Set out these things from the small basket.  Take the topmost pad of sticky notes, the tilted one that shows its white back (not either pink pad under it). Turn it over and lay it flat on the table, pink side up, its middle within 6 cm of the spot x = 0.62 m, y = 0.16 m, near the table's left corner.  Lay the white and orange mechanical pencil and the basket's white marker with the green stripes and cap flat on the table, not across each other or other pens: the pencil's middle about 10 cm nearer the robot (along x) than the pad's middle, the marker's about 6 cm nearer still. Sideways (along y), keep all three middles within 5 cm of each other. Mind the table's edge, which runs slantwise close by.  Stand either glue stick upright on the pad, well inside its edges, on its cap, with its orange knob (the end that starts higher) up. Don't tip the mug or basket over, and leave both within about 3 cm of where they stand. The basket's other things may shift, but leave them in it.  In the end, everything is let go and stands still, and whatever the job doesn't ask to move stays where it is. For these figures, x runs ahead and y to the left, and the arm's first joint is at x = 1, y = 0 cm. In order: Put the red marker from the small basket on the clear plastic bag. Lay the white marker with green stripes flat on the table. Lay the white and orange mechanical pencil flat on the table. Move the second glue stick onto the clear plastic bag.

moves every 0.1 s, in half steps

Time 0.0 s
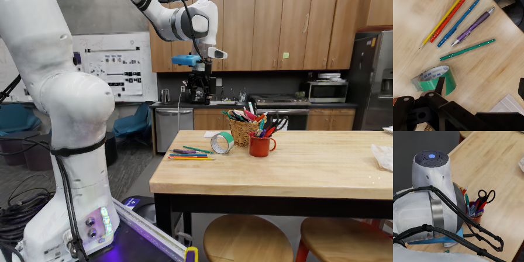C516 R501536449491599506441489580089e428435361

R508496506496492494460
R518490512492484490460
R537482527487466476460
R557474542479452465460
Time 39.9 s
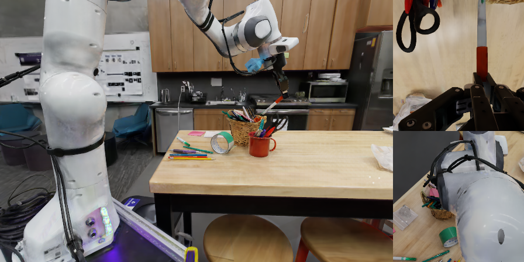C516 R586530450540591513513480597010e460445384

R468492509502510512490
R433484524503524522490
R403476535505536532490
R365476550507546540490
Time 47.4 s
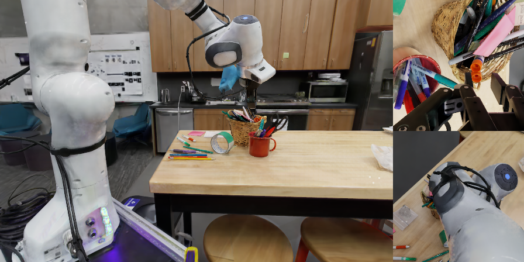C516 R556541455524582552523443579030e447439376

R522508503
R520510503
R518510500
R514510500
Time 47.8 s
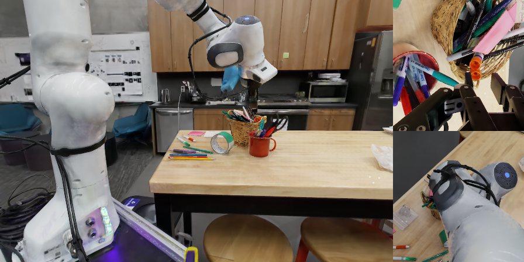C516 R558541455524582551522444580030e448439377

R508506500
hold
hold
R496496500
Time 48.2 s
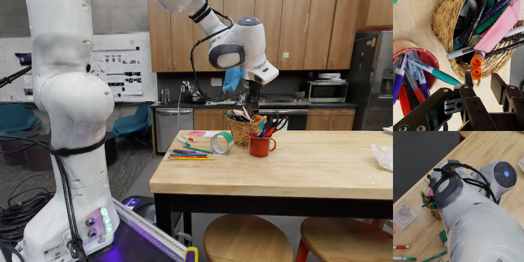C516 R559542456525583551522444580030e449440378

R496496498
R496498498
R496498498
R496498498
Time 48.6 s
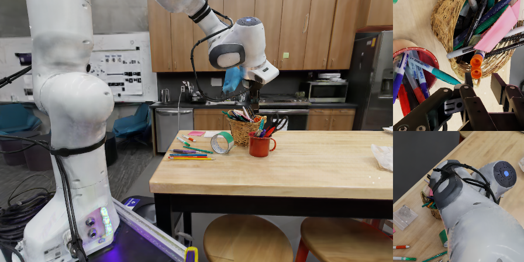C516 R559542456525583550521445581030e450440379

R496498498
R496498498
R494498498
R500512510
R503528520
R511550532
R521570543
R529572545
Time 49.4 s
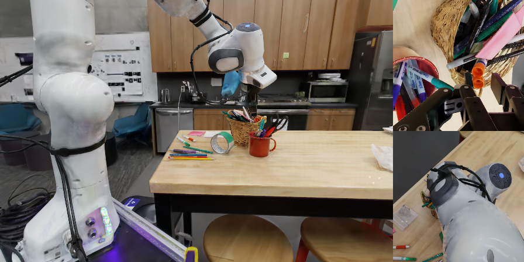C516 R558547459523583550522445581030e451441381

R535566541
R535554535
R533542531
R525530523
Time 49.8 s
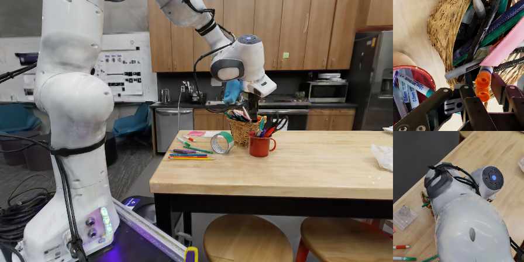C516 R561554463523584550522446581030e456444387

R522520515
R518510510
R516506508
R514504506
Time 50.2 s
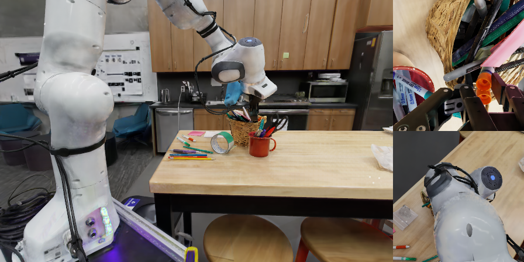C516 R561556464523584550522446581030e457445388

R514506506
R512506506
R508506504
R506504504
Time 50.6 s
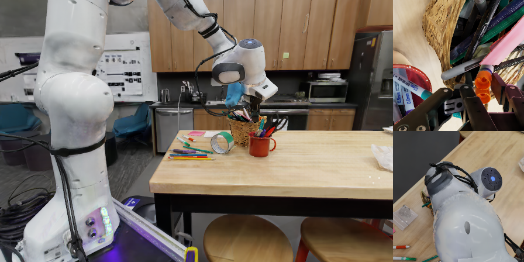C516 R563556465524583551522445580030e458446389

hold
hold
hold
hold
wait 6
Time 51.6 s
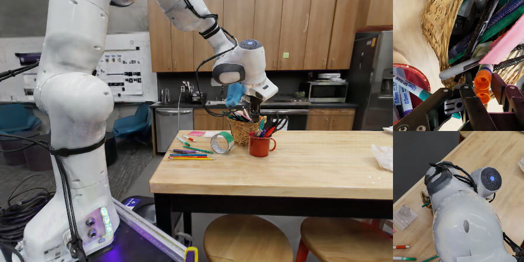C516 R563556465524583551521445580030e458446390

R498500498500500500470
R498500498500500500470
R498500498500500500473
R496502498500500500478
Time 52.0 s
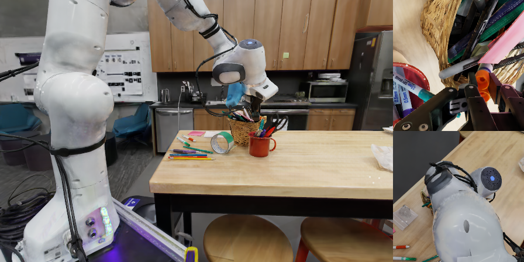C516 R564556465525583551522444580021e458446390

R496502498500500500479
R496502498500500500479
R496502498
R496502498
R496502498
R496502498
R494488494
R492474490
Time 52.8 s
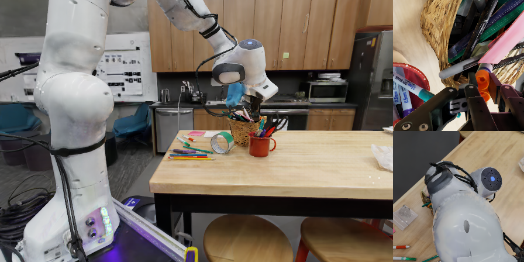C516 R564556465525582551522444580021e458446389

R489456474
R487440460
R484422442
R480412431
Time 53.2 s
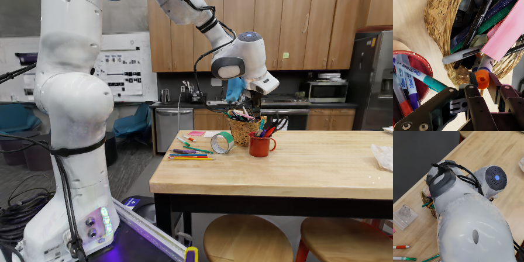C516 R563549460527582551520444580021e454443385

R476400437
R475392447502500506490
R477404463500500508490
R481422473500500508490
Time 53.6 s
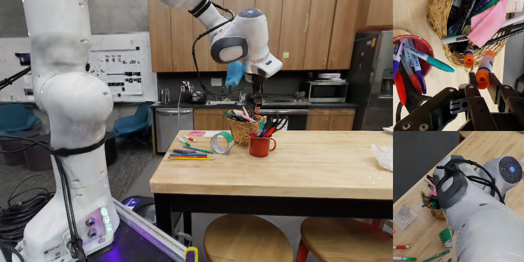C516 R561535454526581552519443580020e448439376

R486454482498502506490
R490478486498502506490
R494496488496502506490
R496500490496502506490
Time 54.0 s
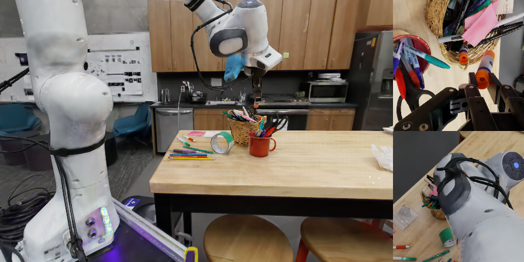C516 R560531453526581552519442579020e445438373

R498498490496502506490
R498496492498502506490
R500494492
R502492496
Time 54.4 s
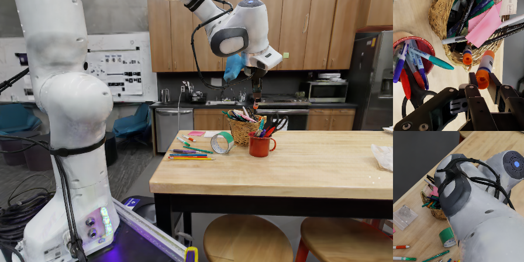C516 R560531452525582551521444580020e445438372

R502492498
R502494502
R502498504
R502500504
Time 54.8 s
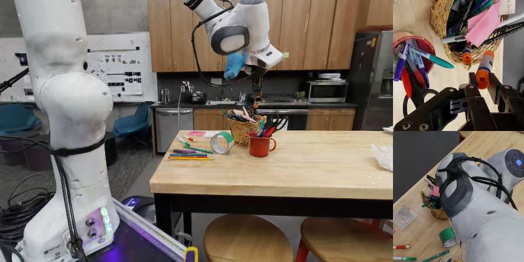C516 R560530452524582551522444580020e445438372

R502502504
R502502504
R502502504
R502502504
R502502504
R502504502
R502504502
R502504502
R504504500
R504502500
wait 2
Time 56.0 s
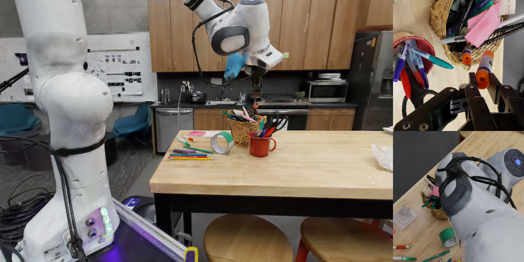C516 R560531452524582551522444580020e445438372

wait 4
R486496514494498500490
R473494527490496500490
R444488557480492501490
R418480580472488503490
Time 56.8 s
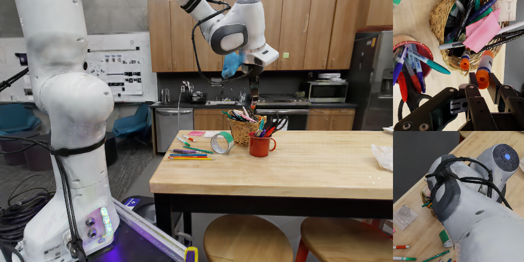C516 R556530457523586546519450584020e445438373

R393472601466486503490
R381466611462484503490
R375470613458484503490
R377476611456484501490
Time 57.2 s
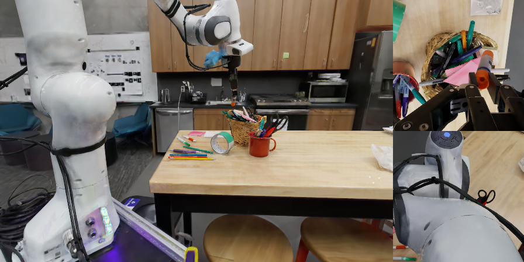C516 R540528472518593532513465593020e443438375

R385494611454484499490
R393514615452482499490
R401542617452482497490
R407560620452482495490
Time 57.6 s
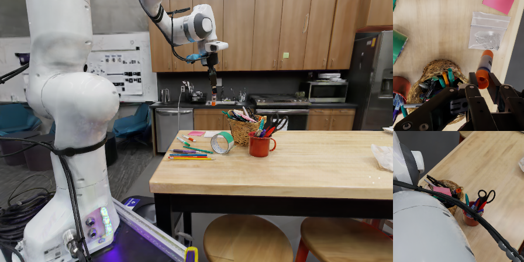C516 R517528491516598509501491600020e444441386

R415584616452484493490
R421598612454484493490
R429606604456484493490
R435608598460484493490
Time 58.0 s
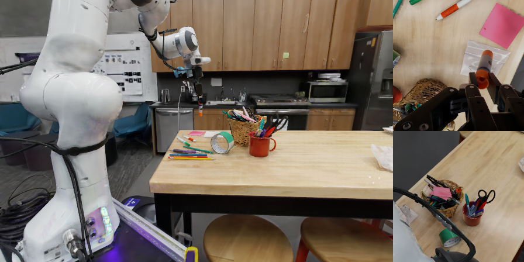C516 R502544506519597487492515599020e447451405

R456610579470488493490
R474608559478492493490
R493590536488496496490
R506568518492498498490
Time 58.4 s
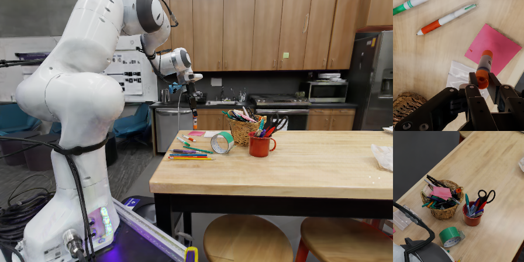C516 R496560514522595478488525596020e448462419

R510542510
R510526508
R510510508
R508502508
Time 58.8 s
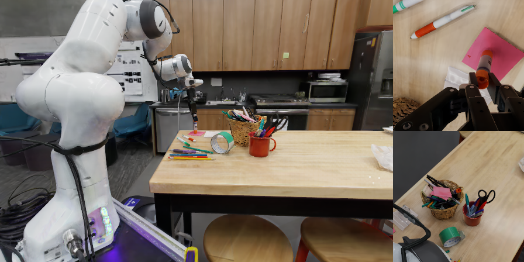C516 R496567514522594475488528595020e449466422

R508496508
R508496506
R508496506
R508496506
R506498504
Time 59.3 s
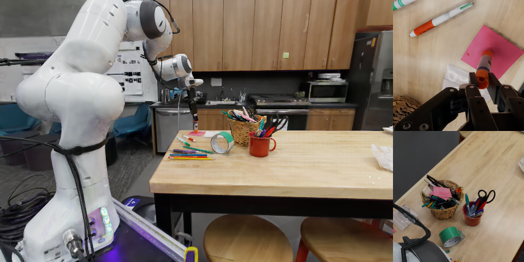C516 R497566515523594476488528595020e449466422

R504498502
hold
hold
hold
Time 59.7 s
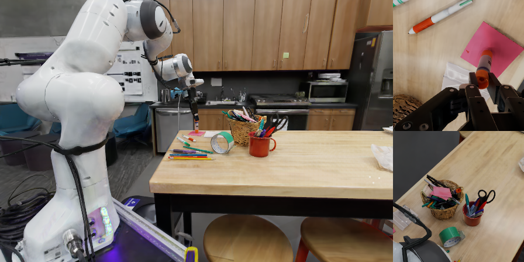C516 R498566515523594476488527595020e450466422

R496500500
hold
hold
hold
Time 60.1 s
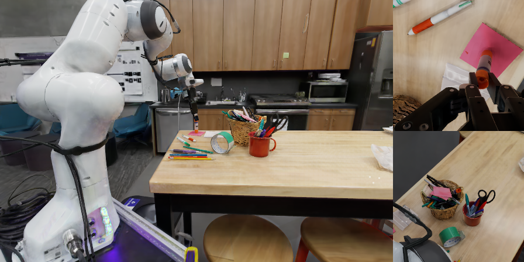C516 R497566515523595476487527595020e450466422

hold
hold
R500500498500500500526
R498500498500500500526
R498500498500500500526
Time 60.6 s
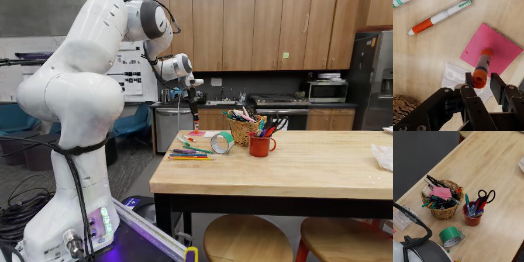C516 R497566515523595476487527596033e450466421

R498500498500500500517
R500500498500500500508
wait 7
R500480500
R500462500
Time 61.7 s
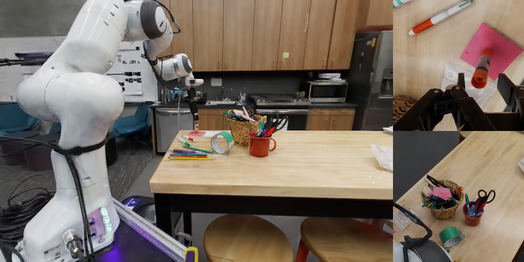C516 R497566515523595477488527596046e450465421

R494424492
R488392484
R475370467
R463360455
